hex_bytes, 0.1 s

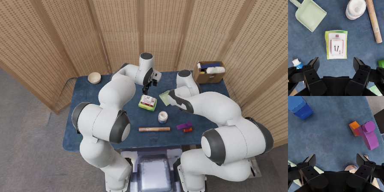R 262 1007 538, 17 98 -6, -34 0 -94, 85. L 6 953 634, 2 100 -1, -35 0 -94, 70. Camera 1211, -2 86 52, 100 2 0

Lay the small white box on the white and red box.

8008008008008008000008018017F28008008002C9
